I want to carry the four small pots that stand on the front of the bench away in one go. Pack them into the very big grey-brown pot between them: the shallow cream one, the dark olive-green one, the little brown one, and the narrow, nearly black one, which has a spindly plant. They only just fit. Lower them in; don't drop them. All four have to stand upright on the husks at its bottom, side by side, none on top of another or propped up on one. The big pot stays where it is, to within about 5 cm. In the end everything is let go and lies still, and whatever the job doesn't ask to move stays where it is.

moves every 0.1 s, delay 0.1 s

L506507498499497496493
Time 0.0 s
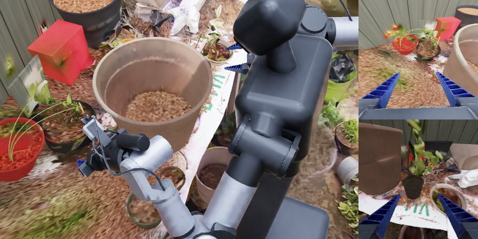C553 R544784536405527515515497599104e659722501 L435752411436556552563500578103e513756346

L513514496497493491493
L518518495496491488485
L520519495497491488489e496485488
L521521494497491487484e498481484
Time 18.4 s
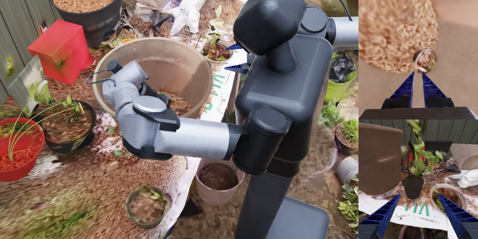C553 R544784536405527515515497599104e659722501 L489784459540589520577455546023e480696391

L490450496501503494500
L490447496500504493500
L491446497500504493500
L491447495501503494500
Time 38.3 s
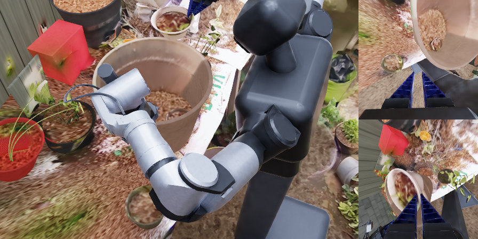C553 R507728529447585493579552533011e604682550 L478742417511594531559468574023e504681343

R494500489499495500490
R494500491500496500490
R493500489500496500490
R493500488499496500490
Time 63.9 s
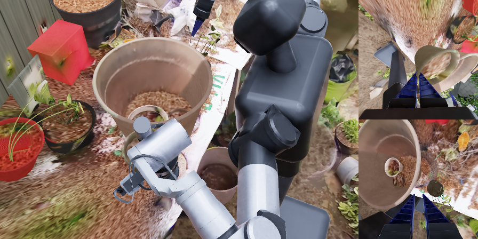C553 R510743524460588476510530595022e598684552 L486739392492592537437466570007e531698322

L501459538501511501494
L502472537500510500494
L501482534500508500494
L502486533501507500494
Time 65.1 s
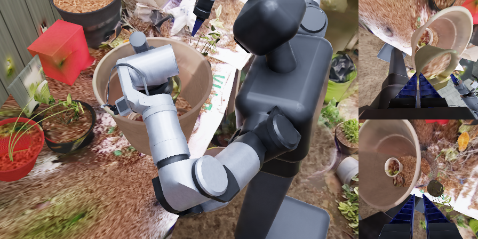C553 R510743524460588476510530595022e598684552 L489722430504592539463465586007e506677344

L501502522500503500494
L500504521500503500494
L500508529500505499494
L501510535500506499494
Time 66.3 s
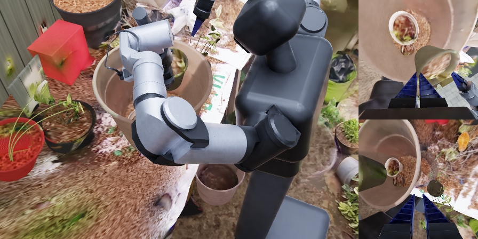C553 R510743524460588476510530595022e598684552 L492736464512592537481465592007e493672373

L497526524500501499494
L498526521
L496526520
L497529519
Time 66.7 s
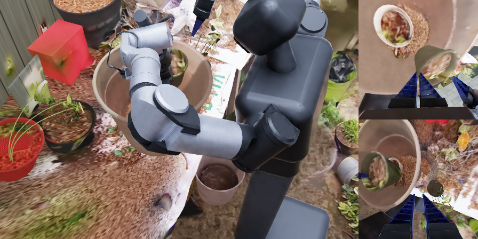C553 R510743524460588476510530595022e598684552 L491746474513592537482465592007e489675383

L497528516
L497529511
L496533508
L497526504
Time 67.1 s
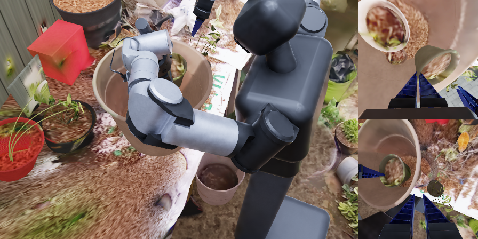C553 R510743524460588476510530595022e598684552 L491758480513592538482465592007e487679389

L499523500
L497523500
L499524498
L499513499
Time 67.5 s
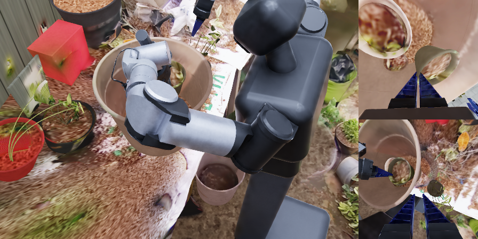C553 R510743524460588476510530595022e598684552 L490768480513592537482465592007e485683391

L499510499
L498511500
L499513499
L499510500
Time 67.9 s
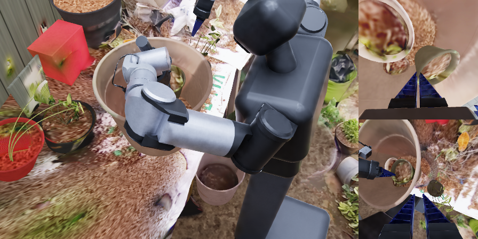C553 R510743524460588476510530595022e598684552 L490773480513592537482465592007e484685392

L499508499
L499506500
L499506500
L499506500
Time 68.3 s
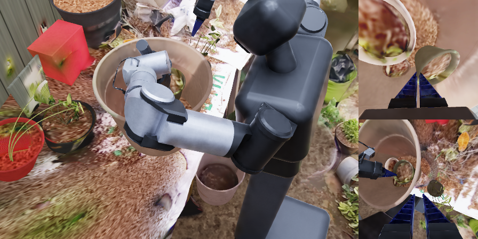C553 R510743524460588476510530595022e598684552 L490776480513592537482465592007e483687393

L498506499
L499505500
L499503500
hold
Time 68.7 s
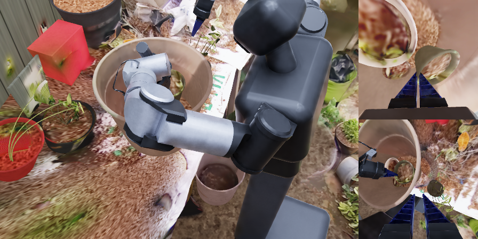C553 R510743524460588476510530595022e598684552 L490778480513592537482465592007e483687393

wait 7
L499502500
L498504499
L498505499
L498505499499501500494
L498505500
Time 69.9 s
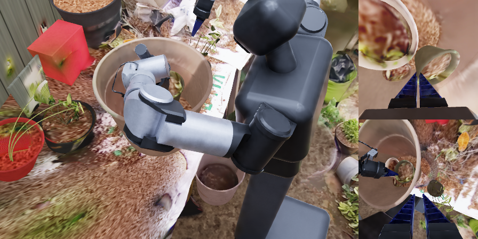C553 R510743524460588476510530595022e598684552 L488780479513592537482465592007e483689393

L498505499
L499505499
L500506499500500499494
L500506500
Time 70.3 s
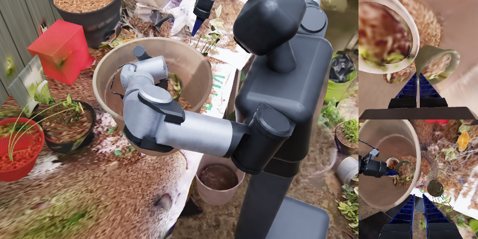C553 R510743524460588476510530595022e598684552 L487782479513592537482466592007e482690394

L500506500
L501505501
L501506500
L503504499e498507498
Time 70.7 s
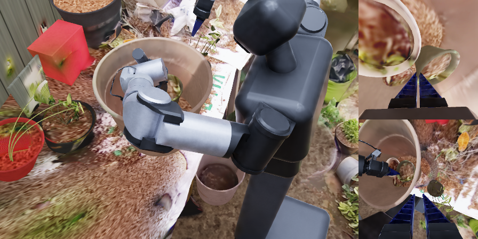C553 R510743524460588476510530595022e598684552 L487784479514592537482466592007e482691394

L504503498e498506497
L507501498
L506501498
L505501497
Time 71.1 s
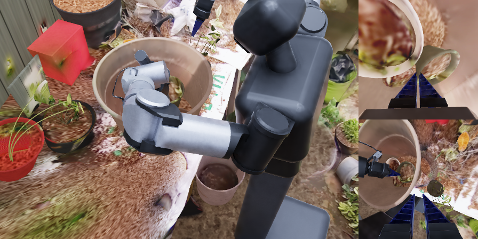C553 R510743524460588476510530595022e598684552 L489785479514592537482466592007e481693393

L505500497
L504500498
L502501499
L501502499
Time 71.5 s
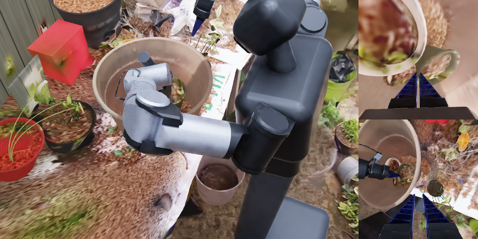C553 R510743524460588476510530595022e598684552 L491786478514592537482466592007e481693393

L500502500
L501503499
L501502500
Le499505499
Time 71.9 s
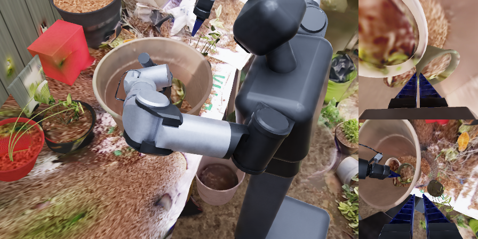C553 R510743524460588476510530595022e598684552 L490787478514592537482466592007e481693393

Le499505499
L502501499
L501501498
hold
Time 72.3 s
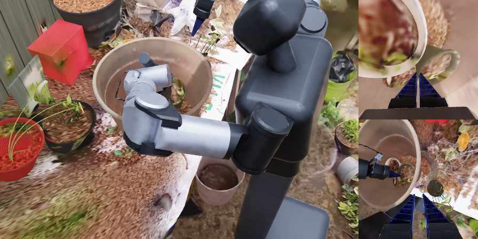C553 R510743524460588476510530595022e598684552 L490787478514592537482465592007e481694392

hold
L501501499499500499517
L500501499499500500517
L500501499500500500512
hold
